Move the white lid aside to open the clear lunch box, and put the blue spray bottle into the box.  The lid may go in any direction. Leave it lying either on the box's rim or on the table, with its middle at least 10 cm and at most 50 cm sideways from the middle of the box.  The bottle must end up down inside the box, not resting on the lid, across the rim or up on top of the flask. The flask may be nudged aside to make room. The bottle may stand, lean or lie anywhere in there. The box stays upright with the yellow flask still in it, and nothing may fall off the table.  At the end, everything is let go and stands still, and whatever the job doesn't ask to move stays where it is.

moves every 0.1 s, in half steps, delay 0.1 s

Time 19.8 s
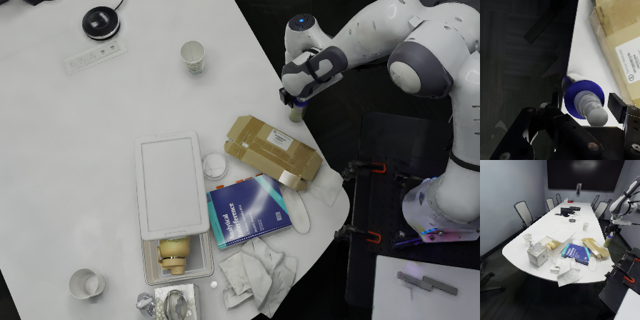C572 R556844410511598482416500446068e600689366

R501500499500500500460
R501500499500500500460
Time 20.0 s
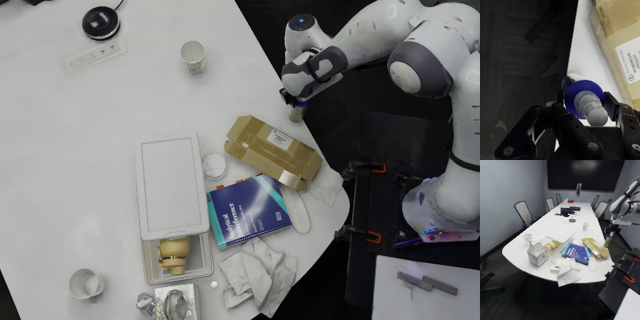C572 R556844410511598482416500446054e600689366

R501500499500500500460
R501500499500500500460
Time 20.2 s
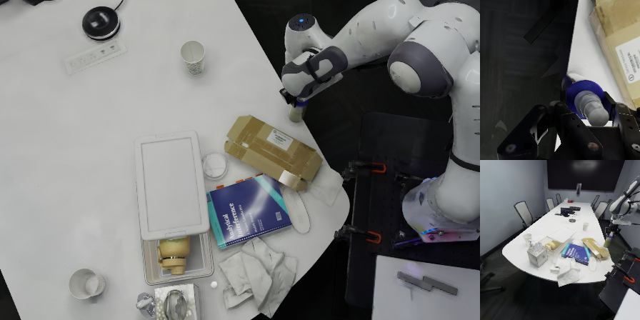C572 R556844410511598482416500446050e600689366

R501484499500500500460
R501468499
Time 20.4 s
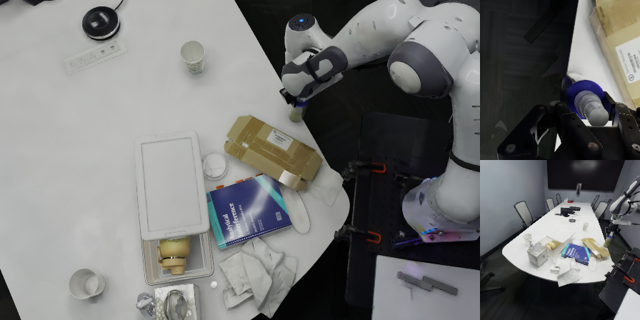C572 R556844410511598482416500446050e600689366

R497428494
R496392490
R491358480
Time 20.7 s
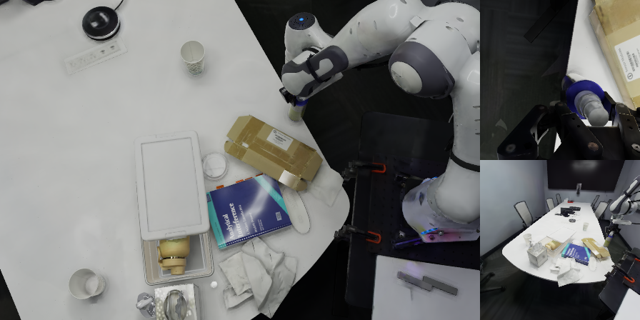C572 R555841411511598482416499446050e601688365

R488338469
R495374468
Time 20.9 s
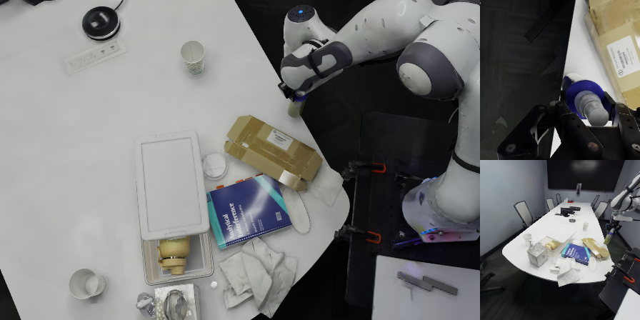C572 R554833411510598482416499445050e604684362

R505418469
R511460472
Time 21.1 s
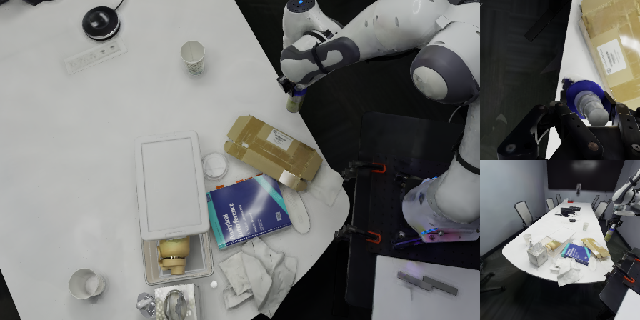C572 R552823411510598483417499445050e607679358

R512484476499504496490
R511492480499504496490
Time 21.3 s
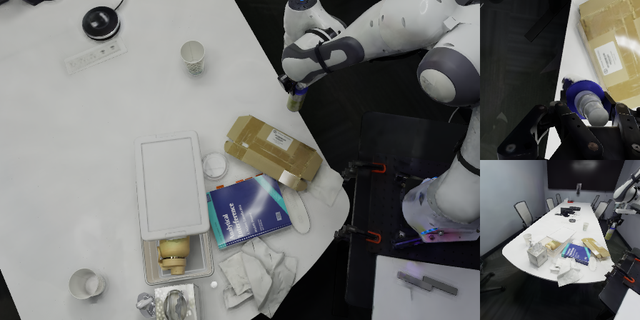C572 R553821410510598483417499444050e608678356

R507490484499504496490
R504486487
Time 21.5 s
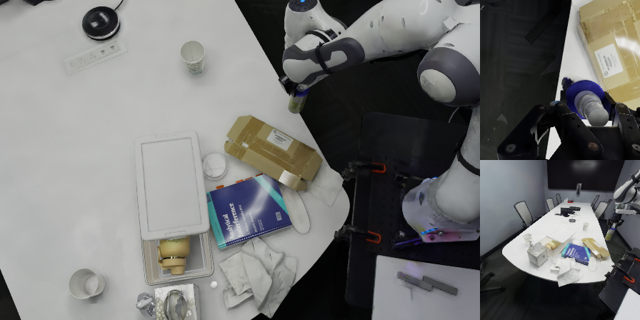C572 R553821408510598482417499445050e608678356

R503486491
R503488497
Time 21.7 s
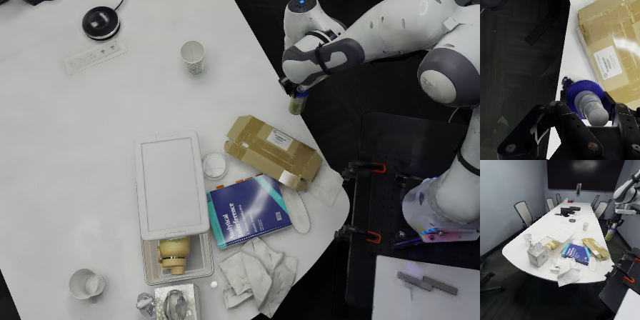C572 R553821407511598482416499446050e608677356

R503492500
R504496501
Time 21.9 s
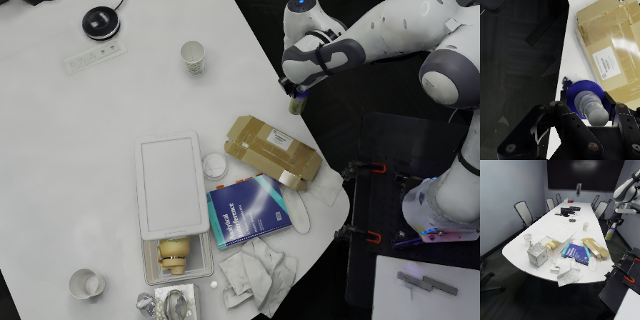C572 R553820407511598482416500446050e609677355

hold
hold
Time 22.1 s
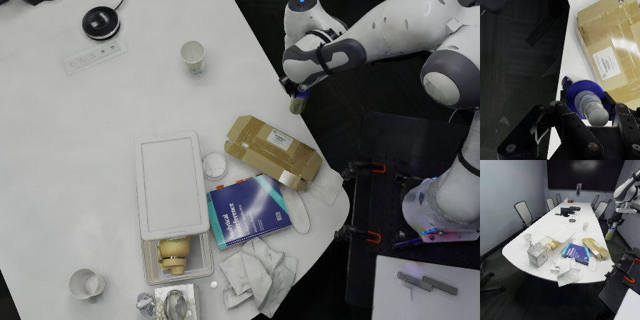C572 R554819407511598482416500446050e609676355

R499504501
R499504501
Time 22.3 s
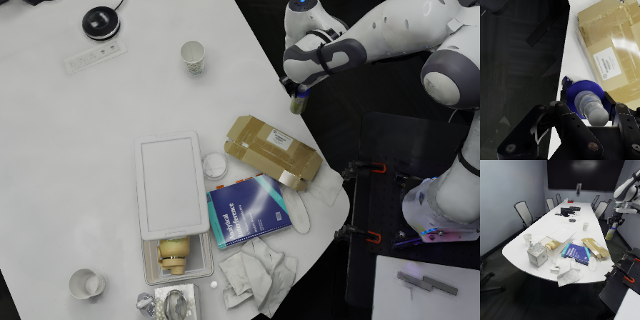C572 R554819407511598482416500446050e609676355

R499504501
R499504501
R499504501
R499502501
R499502501
R478478473
R461452445
R448438427
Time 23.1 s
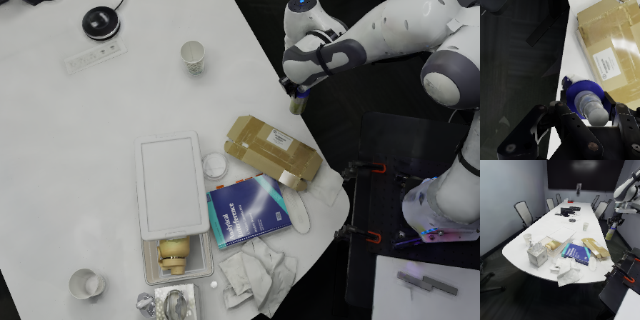C572 R553819406512598482416500446050e609676354

R444430417
R451430416
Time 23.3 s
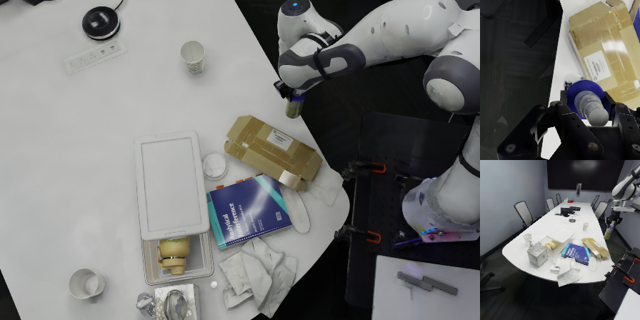C572 R548815401512598482416500445050e609675351

R468448435
R471458435
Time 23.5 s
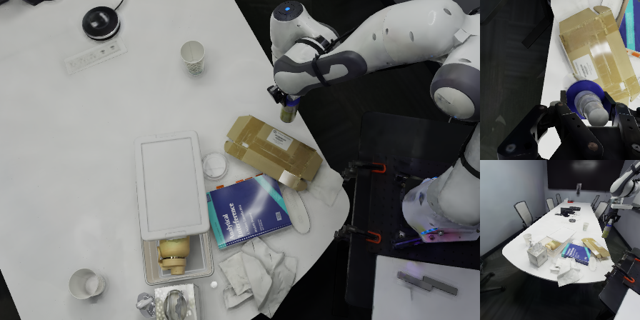C572 R544811395512598483417501445050e610673348

R468464433
R458466423
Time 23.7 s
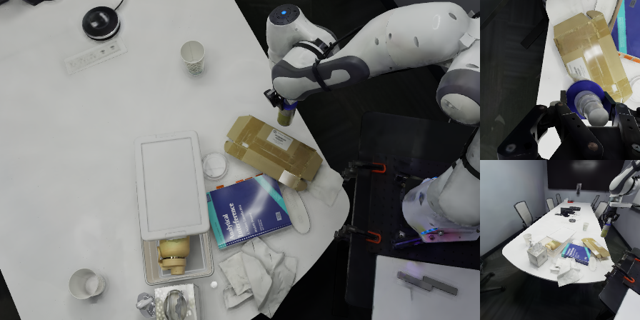C572 R542808391513598483417501444050e611672345

R462470433
R459476427
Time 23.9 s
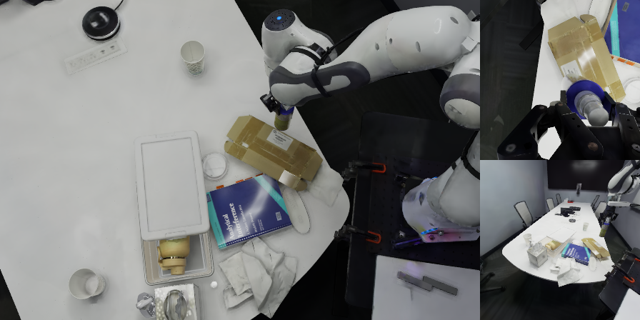C572 R539806386513598484417502444050e611671343

R457480424497506503490
R451482416496506501490
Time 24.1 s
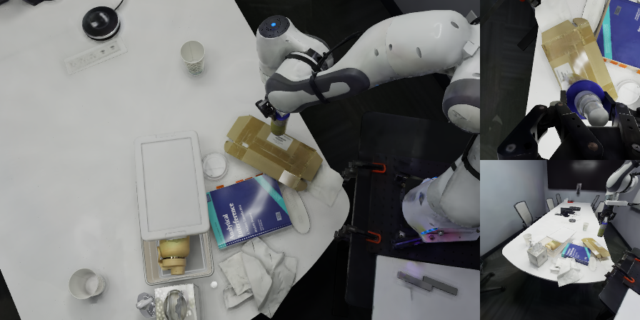C572 R536805382513598484417502444050e611670342

R459484430496504501490
R457486427496504501490
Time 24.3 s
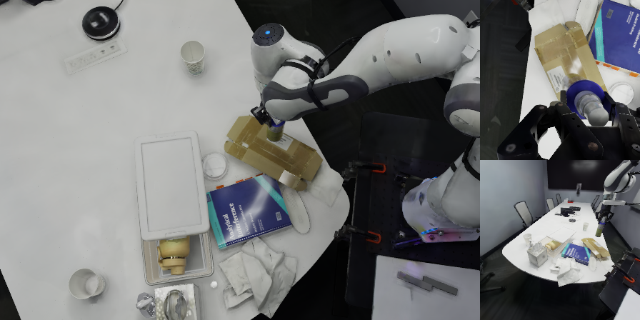C572 R532804376513598484417502444050e610670341

R452488426494504503490
R445488419494506503490
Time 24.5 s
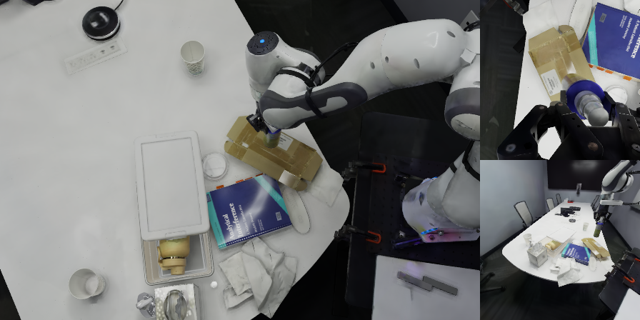C572 R530804371513598484417502444050e609670339

R451490433496506504490
R447490431497504503490
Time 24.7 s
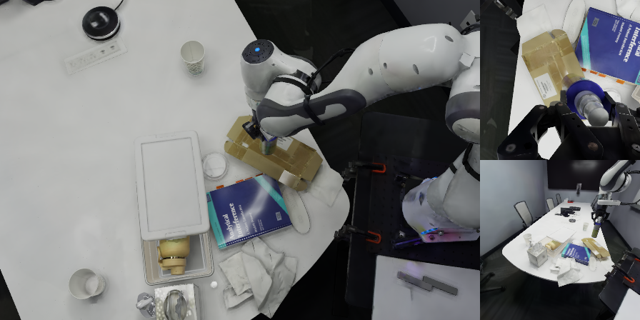C572 R527804366513598484417502444050e609670338

R442492430496504504490
R432494423496504504490
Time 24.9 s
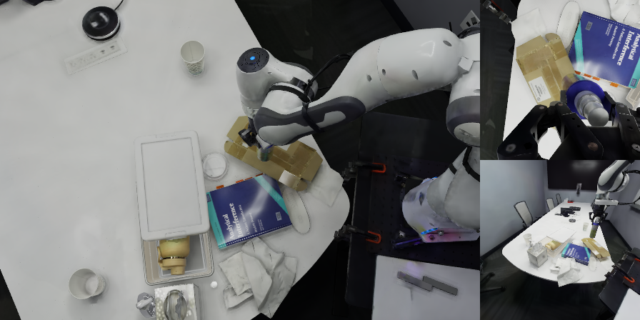C572 R525803361513598484417502444050e608670337

R440496436494506503490
R435500434494506503490
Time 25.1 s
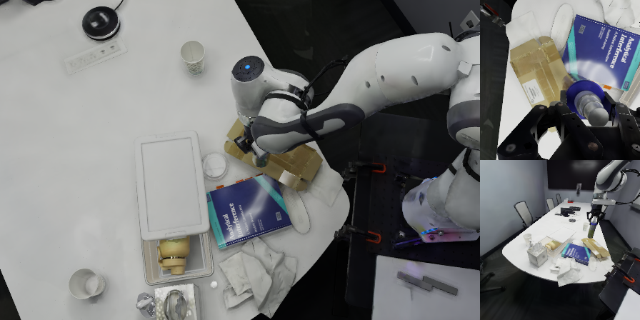C572 R521803355513598485417502444050e607670336

R433502432494506503490
R427504423494504503490
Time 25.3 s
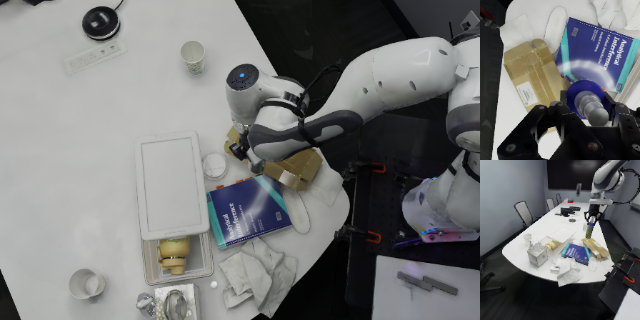C572 R518802351513598485417502444050e606671335

R435504434494504503490
R434504430493504502490
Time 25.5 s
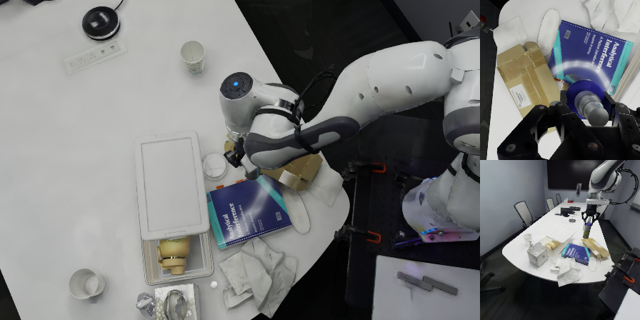C572 R515802345513598485417502444050e604671334

R433504429493504502490
R427502423494504500490
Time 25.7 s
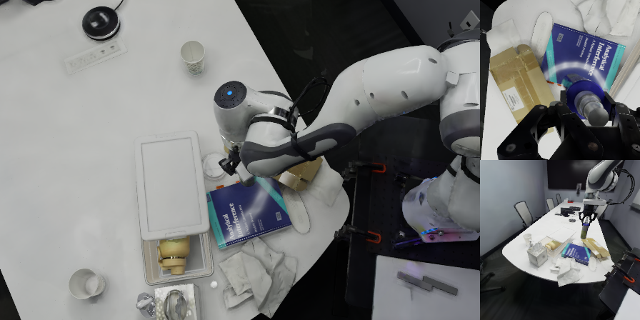C572 R512802341512598485417502444050e602672334

R437502436494504500490
R437502433494504500490
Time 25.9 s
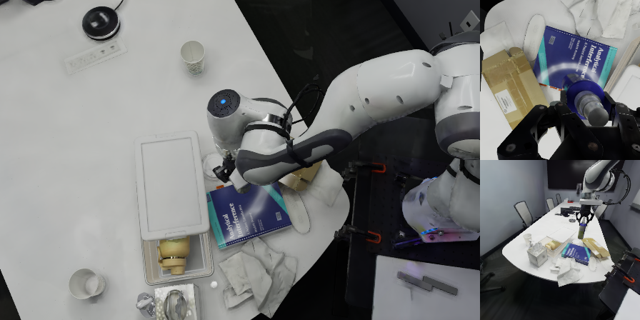C572 R508802335512598484417501445050e600673333

R435502432
R431502425
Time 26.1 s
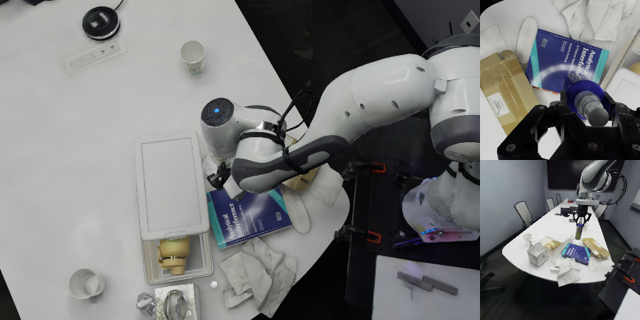C572 R504803330511598484417501445050e598674333

R440502436
R440502433
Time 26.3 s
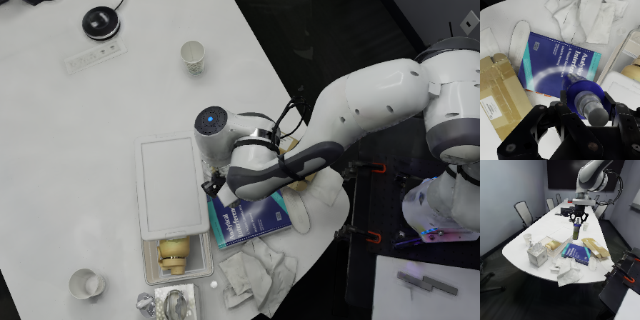C572 R501802325511598483416500445050e596676332

R437502433
R433502426
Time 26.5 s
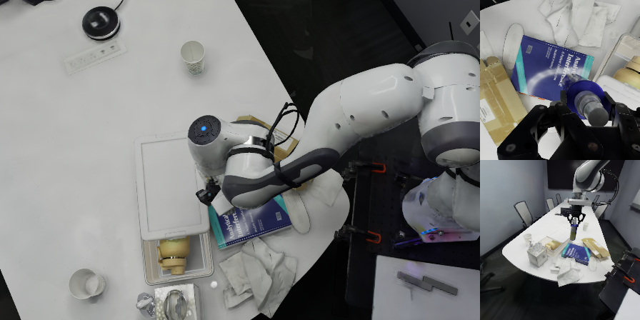C572 R497802320511598483416500445050e594677331

R440502439
R438504434
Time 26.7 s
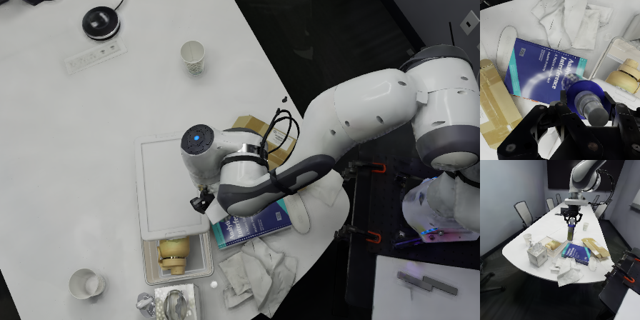C572 R494802315511598483416500445050e591678330

R435504432
R430504423
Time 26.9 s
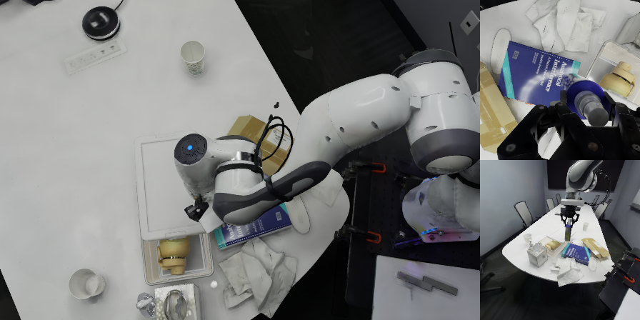C572 R491802310511598483416500445050e589680329

R440502436
R437506433
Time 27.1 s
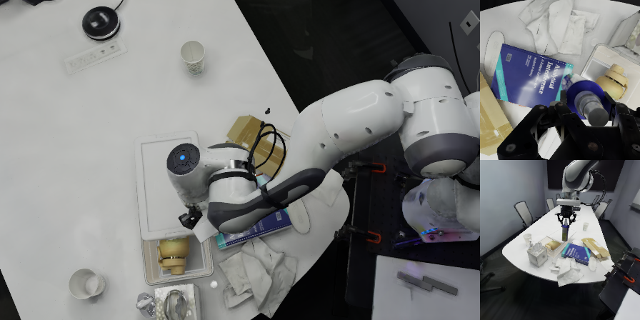C572 R487802305511598483416500445050e586682328

R435508432
R430508423
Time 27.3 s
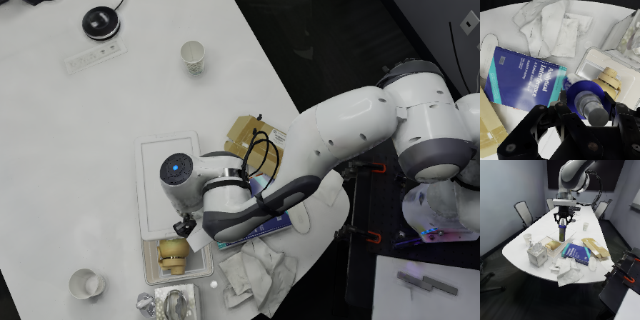C572 R484803300511598483416500445050e584684326

R440508436
R443530441
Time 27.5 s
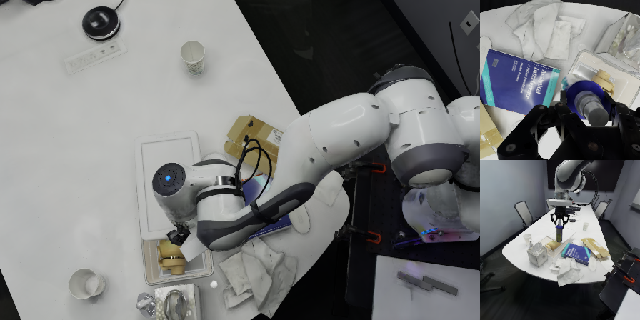C572 R481803295511598484416500445050e581687325

R447552448
R451560458
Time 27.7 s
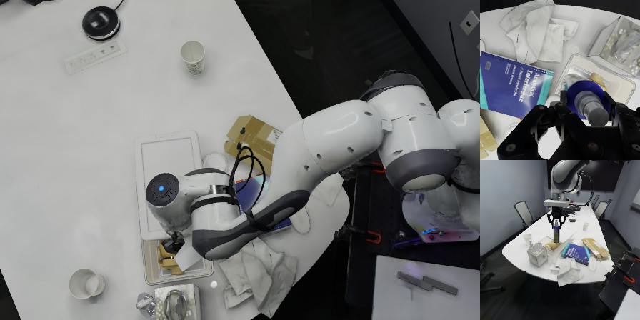C572 R478804291511598483416500445050e578690323

R460576469
R464588482
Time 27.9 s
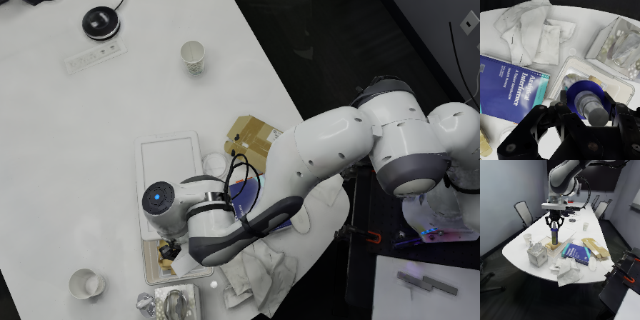C572 R476809288512598483417501445050e575693322

R469580492
R470586496
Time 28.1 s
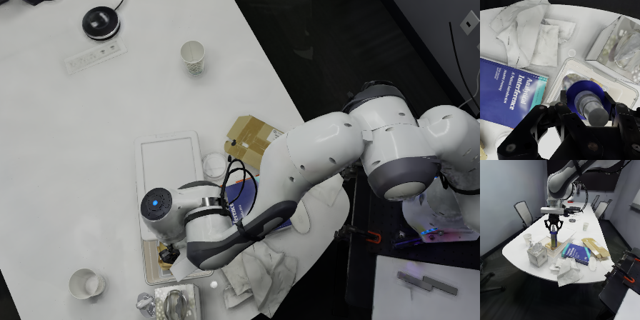C572 R476815286513598483417502445050e573697322

R473588496
R474568495
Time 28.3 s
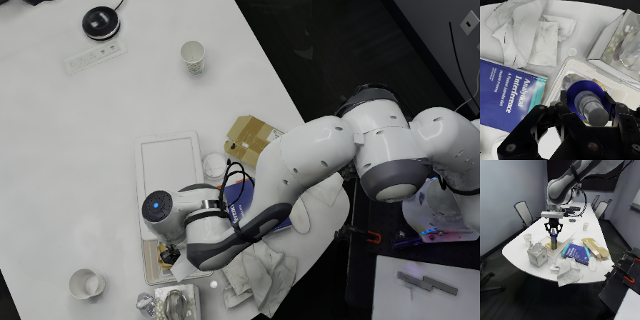C572 R476821287513598483416502445050e570701322

R476568493
R473562493
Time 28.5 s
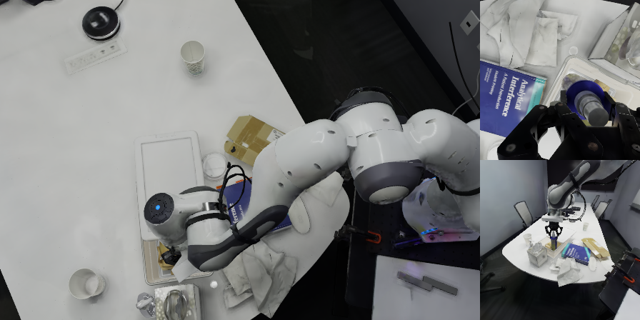C572 R476827287513598483416502445050e569703322

R474560495
R476548496
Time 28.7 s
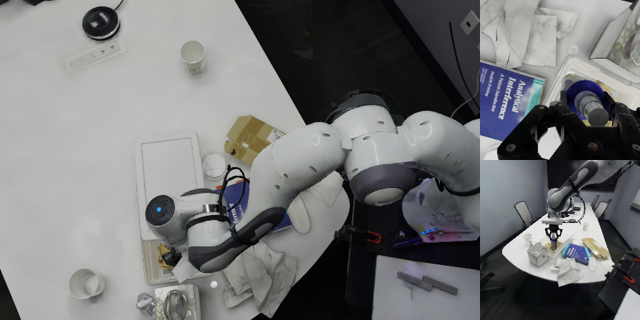C572 R475831287513598483416502445050e567706322

R477544495
R479538496
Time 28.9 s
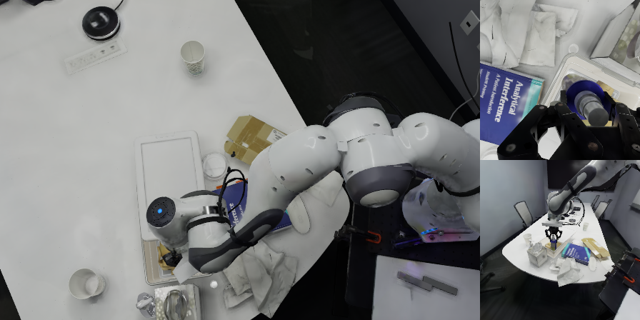C572 R475834286513598483416502446050e566708322

R479534496
R482532496
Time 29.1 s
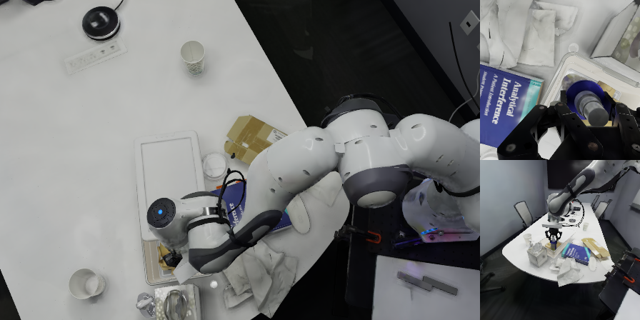C572 R475837286513598483416502446050e566710321

R482530496
R482528496
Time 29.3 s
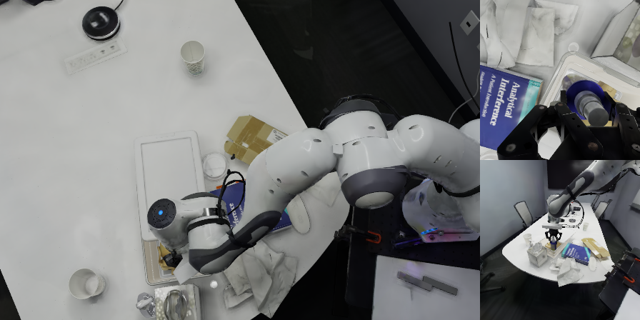C572 R475838286513598483416502446050e565711321

R482528496
R483528497
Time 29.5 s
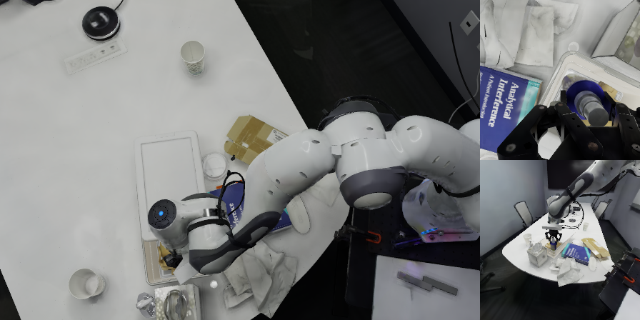C572 R475840286513598483416502446050e565712321

R483522497
R483518497
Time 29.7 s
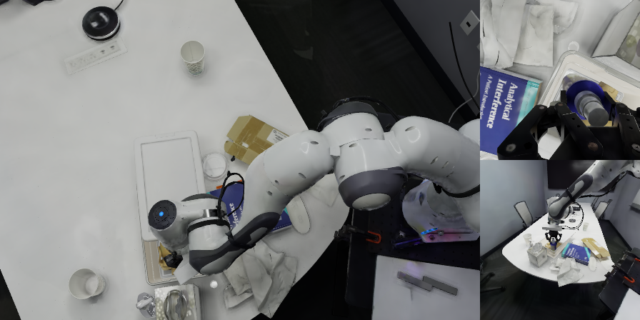C572 R475841286513598483416502446050e564712321

R483512497
R483510497
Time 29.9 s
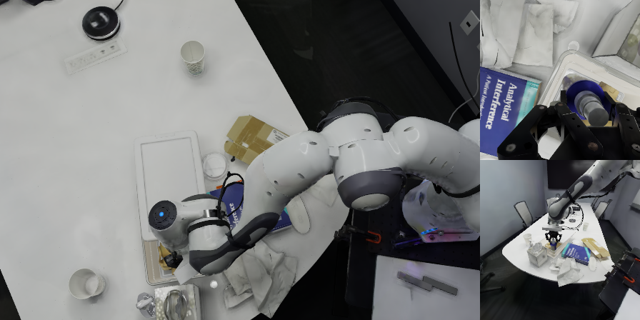C572 R474842286513598483416502446050e564713321

R483508497
R483508497
